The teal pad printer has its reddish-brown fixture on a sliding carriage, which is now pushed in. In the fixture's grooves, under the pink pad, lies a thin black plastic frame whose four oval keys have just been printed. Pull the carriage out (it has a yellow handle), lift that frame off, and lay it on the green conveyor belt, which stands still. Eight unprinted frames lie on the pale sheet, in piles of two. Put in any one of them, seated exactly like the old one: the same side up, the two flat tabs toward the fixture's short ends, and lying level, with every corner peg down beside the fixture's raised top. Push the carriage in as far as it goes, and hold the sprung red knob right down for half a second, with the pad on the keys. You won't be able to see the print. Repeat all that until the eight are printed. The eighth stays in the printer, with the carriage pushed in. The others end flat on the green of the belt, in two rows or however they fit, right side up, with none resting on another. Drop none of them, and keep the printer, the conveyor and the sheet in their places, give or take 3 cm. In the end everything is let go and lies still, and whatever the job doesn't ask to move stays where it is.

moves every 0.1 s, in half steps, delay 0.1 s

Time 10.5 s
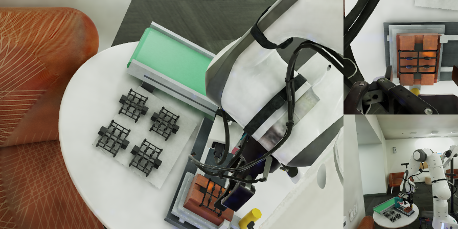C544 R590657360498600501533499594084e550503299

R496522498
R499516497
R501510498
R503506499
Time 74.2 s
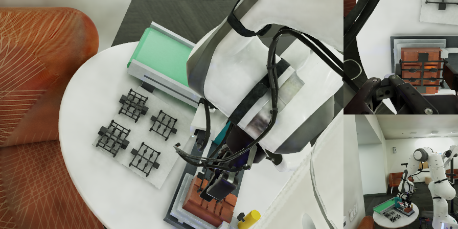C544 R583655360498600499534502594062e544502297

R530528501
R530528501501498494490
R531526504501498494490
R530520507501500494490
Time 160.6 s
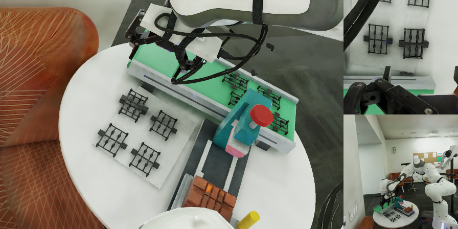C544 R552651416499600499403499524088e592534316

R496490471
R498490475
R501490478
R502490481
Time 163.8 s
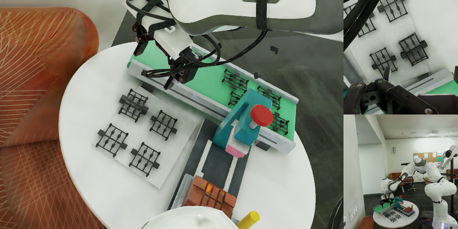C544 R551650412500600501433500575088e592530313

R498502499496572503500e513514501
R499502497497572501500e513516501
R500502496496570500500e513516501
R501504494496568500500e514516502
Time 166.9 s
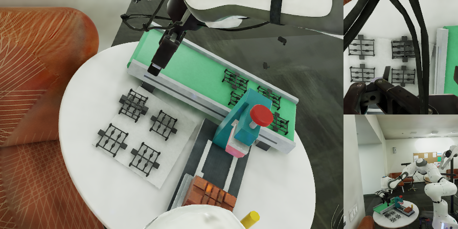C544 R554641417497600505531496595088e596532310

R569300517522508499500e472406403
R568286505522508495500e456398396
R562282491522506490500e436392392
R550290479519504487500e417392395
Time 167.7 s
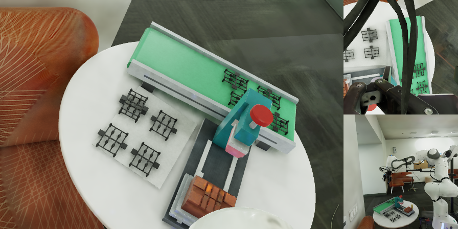C544 R569576420497595532539471588088e587510281

R469460468492494474500e338430479
R458510476483494474500e334444506
R455558483477494478500e339460533
R458598491471494482500e350474556
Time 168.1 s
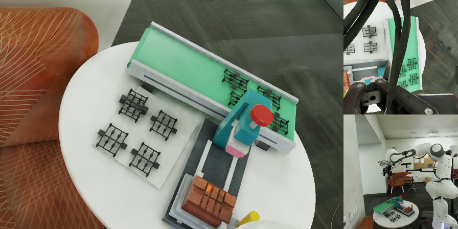C544 R563562415504594534533467588088e569501274

R462630496468494487500e367488572
R468652498465496495500e387500586
R472666498464496501500e408510594
R478670496464496505500e430518598
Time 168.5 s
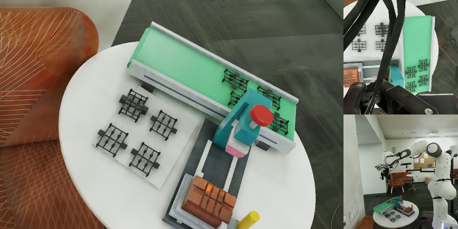C544 R555574414508597522529477593088e552498280

R484664492465496508500e447522594
R487650490469498510500e462524586
R490632489473500511500e476524575
R493608490480500510500e484522563
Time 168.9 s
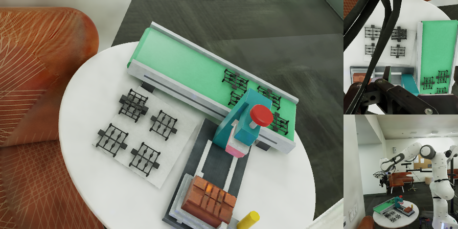C544 R550593413505600508527491596088e545500290

R499582493484500510500e490518549
R503558495488500507500e494514537
R505544498491500505500
R507538499492502503500
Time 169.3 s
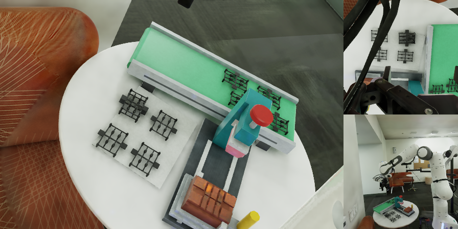C544 R549601412502600503527497596088e543501294

R506536496492502503500
R508538497492502503500
R508538497492502503500
R507534499494502504500
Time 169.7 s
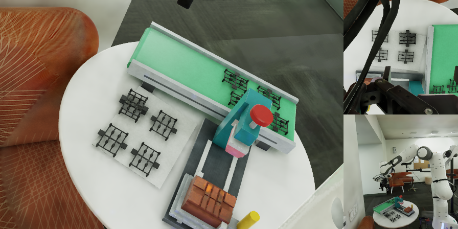C544 R549601411501600502527498596088e543501295

R506524501
R501512503
hold
R497496501
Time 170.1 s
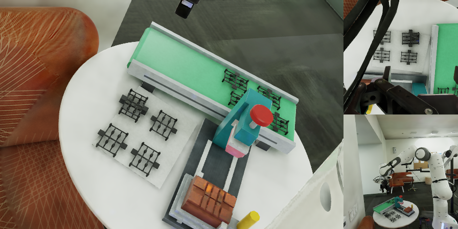C544 R550606411500600499528501596088e543502298

R498494499
R499496497
R500496496
R500498496
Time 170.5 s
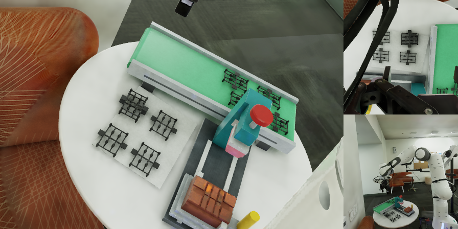C544 R550605412500600500528500596088e543502298

R500498496
R500498496
R500498496
R500498496
R500510496
R500524496
R502554496
R502580501
R504586506
R507598510
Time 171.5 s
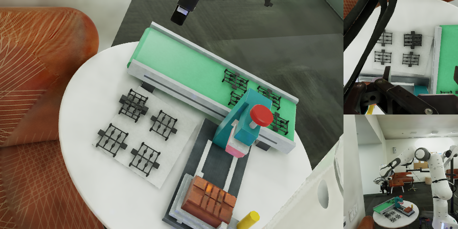C544 R549611410499600499528502596088e542503299

R507604512
R508608515
R507586514
R507588514
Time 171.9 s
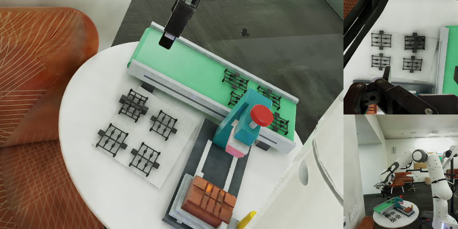C544 R550624410499600498528502596088e541505304

R506590516
R507600514
R507584514
R506590511
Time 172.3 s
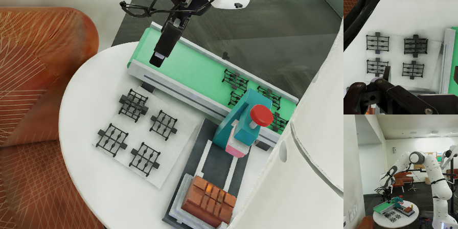C544 R550636410499600498528502596088e539509310

R505592513
R505602513
R506580511
R507584512
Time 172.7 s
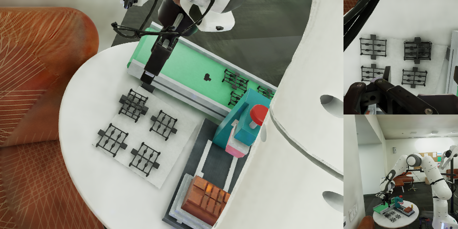C544 R550647411499600498528502596088e538513316

R507586514
R506578516
R506578516
R505572518
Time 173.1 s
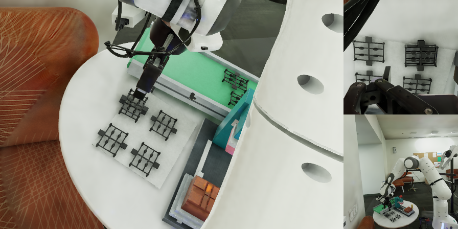C544 R550658410499600498528502596088e537518321

R505562518
R505556518
R505550518
R505540518
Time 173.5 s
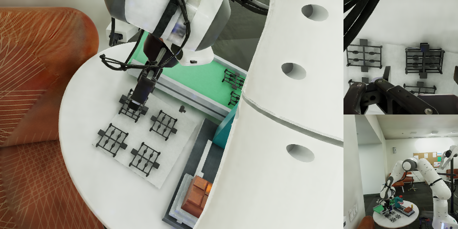C544 R551665410499600498528502596088e537522325

R505536518
R503534517
R503534517
R503530517
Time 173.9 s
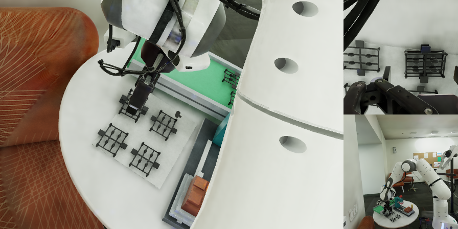C544 R551669410499600498528502596088e537524327

R503530517
R504532515
R504528515
R504524515
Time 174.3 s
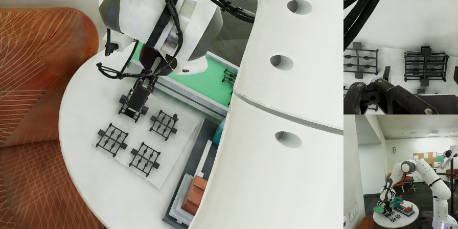C544 R551671410499600498528502596088e537525328

R504518515
R502516514
R502514514
R501514512
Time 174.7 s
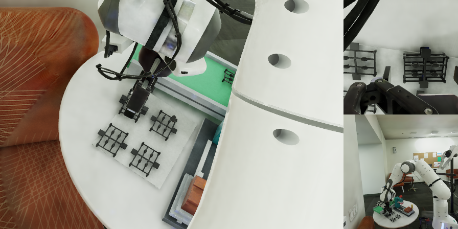C544 R551672411499600499528501596088e537526329

R503512508
R502506505
hold
hold
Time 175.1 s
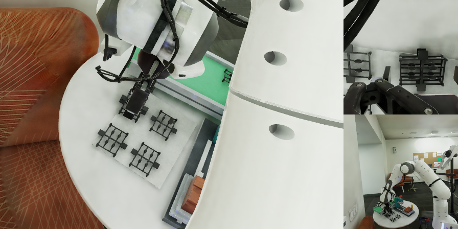C544 R551674412500600500528500596088e537528330

R498496499
R499496497
R499498497
R499498497
R499498497
R499498497
R500498496
R500498496
R500498496500500500460
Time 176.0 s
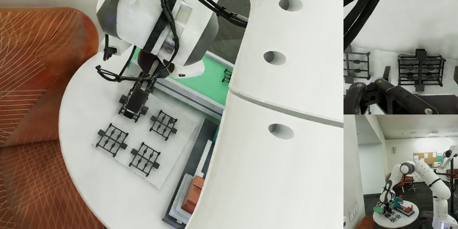C544 R551674413500600500528500596088e537528330

R500498496500500500460
R500498496500500500460
R500498496500500500460
R500498496500500500460
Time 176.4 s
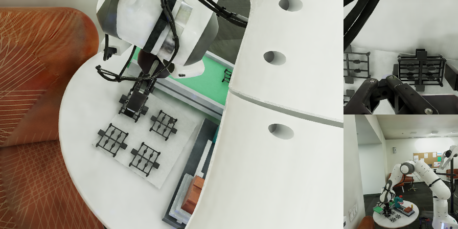C544 R551674413500600500528500596065e537528330

R500498496500500500460
R500498496500500500460
R499498497500500500460
hold
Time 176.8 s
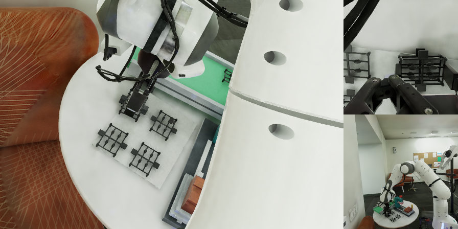C544 R551674413500600500528500596062e537528330

hold
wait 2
R500488500
R498480499
R502462492
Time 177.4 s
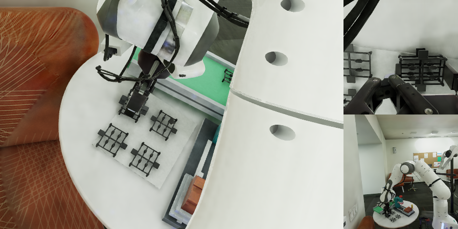C544 R551674412500600500528500596062e537527330

R504450486
R517432455
R529420423496502498490
R539424403
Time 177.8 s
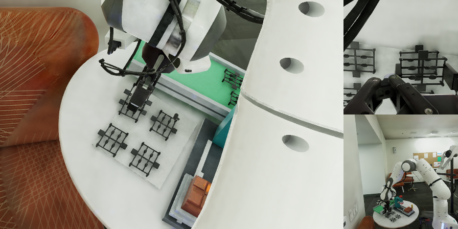C544 R552667411499600502529499596062e538522326

R538430394
R537440393
R525456419
R527462424497500496490
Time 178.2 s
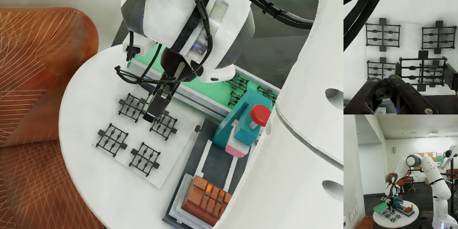C544 R557658398498600501530500595062e541513315

R533464425
R540464419
R533470438
R538472438502502496490
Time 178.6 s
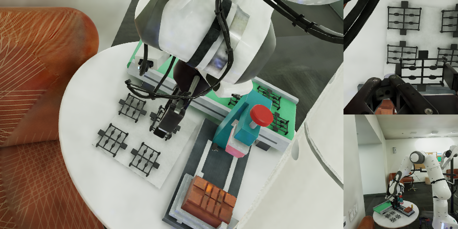C544 R561654387498600499531501595062e543507307

R543474436
R554478428
R544480443
R550488446501502498490
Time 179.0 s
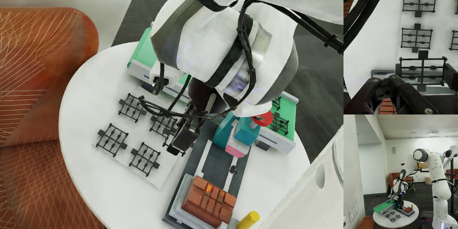C544 R567652377499600499532501595062e546503300

R559494446
R573500439
R561500454
R563508459502500496490
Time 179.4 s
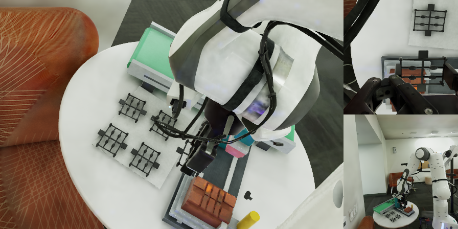C544 R574652368498600499533501594062e549501295

R563512465
R564518468502502496490
R559518473
R551524482
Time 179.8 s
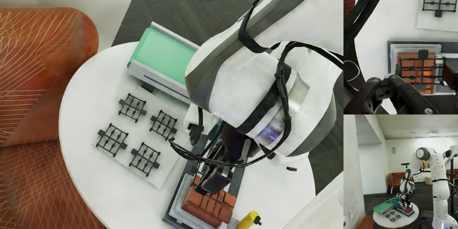C544 R581654361499600500533500594062e551501294

R540528490
R535530496
R531530499
R528528502
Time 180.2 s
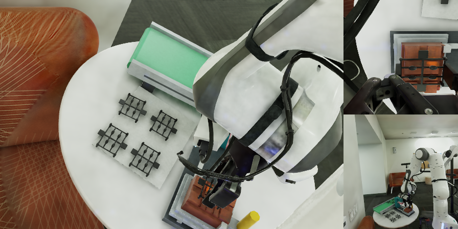C544 R585657358498600501534500594062e552502295

R524524505
R521524508
R517524510
R517526510
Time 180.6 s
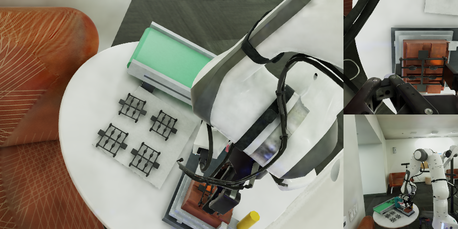C544 R586659357499600501534500594062e552503298

R518522513
R518516513
R518512513
R519508516
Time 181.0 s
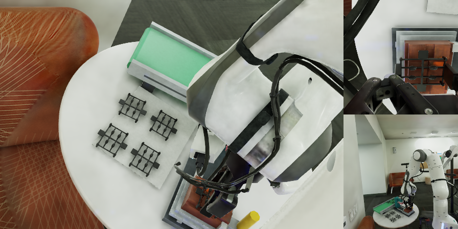C544 R586661356499600500534500594062e552504300

R519508516
R519508516
R516508514
R511506510
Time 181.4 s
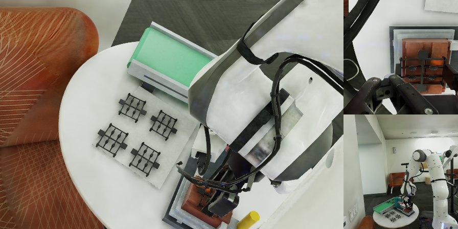C544 R587662357499600501534500594062e553504301

R504504506
R501502503
hold
hold
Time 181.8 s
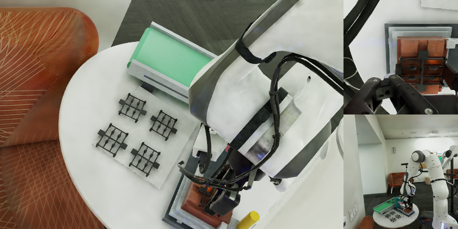C544 R588663359500600500534500594062e553505303

R496496498
R496496498
R496496498
R496496498
R496496498
R496496498
R496496498
R498500499505502504490
R500502500507502508490
R500506500508500506490
R504508500505498503490
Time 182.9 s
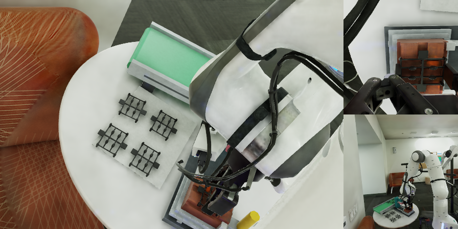C544 R588663359498600502535499594062e553505303

R505506498
R503506499
R503506499
R504506497
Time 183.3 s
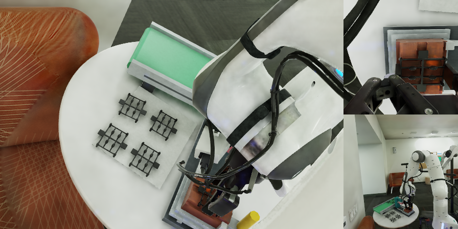C544 R588663359497600503535498594062e554505303

R504506497
R506506496
R504506495
R504506497
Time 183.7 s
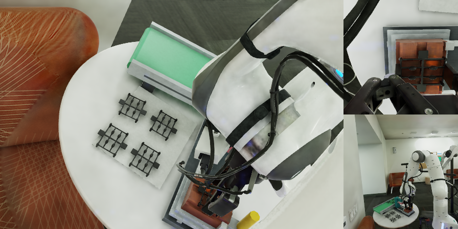C544 R588663359497600504535498594062e554505303

R503504499
hold
hold
hold
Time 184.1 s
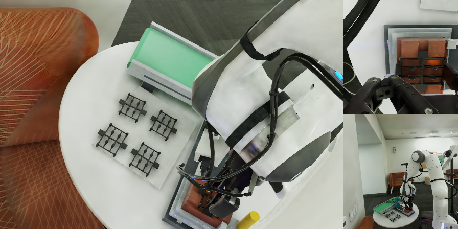C544 R588664358497600504534498594062e554506303

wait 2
R499500502500500500523
R500500500500500500523
R500500500500500500523
R500500500500500500516
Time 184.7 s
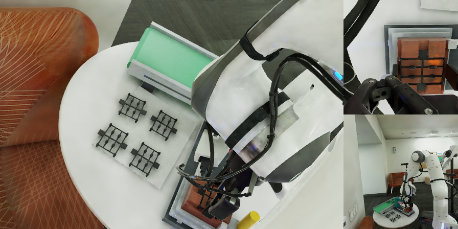C544 R588664358497600503534498594073e554506303

R499490497500500500507
R498480495
R496466494501500503500
R495450491503500504500
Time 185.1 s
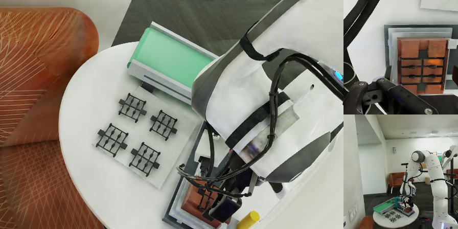C544 R589664358497600504534498594085e554505303

R499434479507502510460
R499424464509502513460
R512434442509500518460
R525450423511498519460
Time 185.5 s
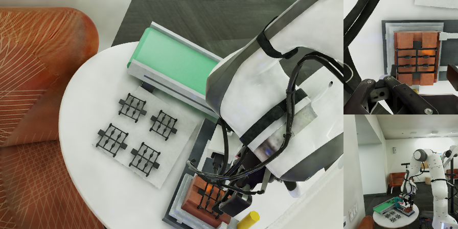C544 R591658358496600507535495594068e555503297

R534466412512498521460
R538478410514498522460
R534494423515498520460
R530508437514496518464
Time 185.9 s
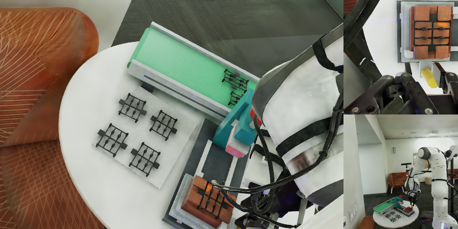C544 R599654346489599513535492593032e558500288

R515530463509496513474
R508548484505496509483
R504560502499498506491
R506566516497498505500
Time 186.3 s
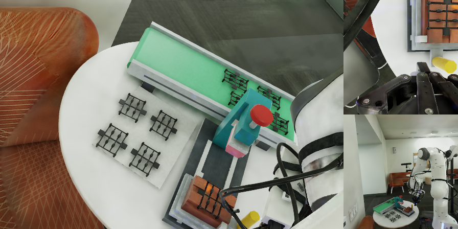C544 R603658340485597519535488593001e560501289

R511550529497498505500
R514534535
R516518541
R515506544
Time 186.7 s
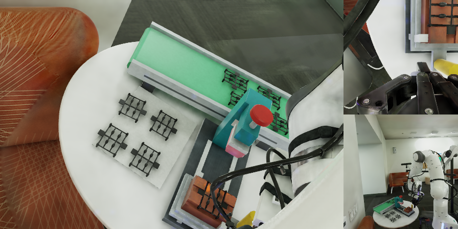C544 R604665343485597517534489593001e562505300

R518502557
R521500569
R525502584499502506500
R529502598
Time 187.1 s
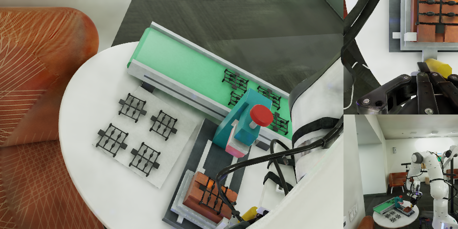C544 R607665350484597518533488594001e562508304

R525502587
R524502582
R519502573
R518502566
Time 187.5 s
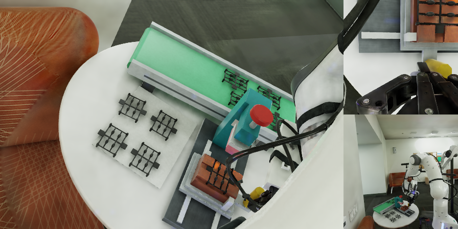C544 R612665362483597519533488594001e563511310

R515502558
R507502541
R506500534
R503500530
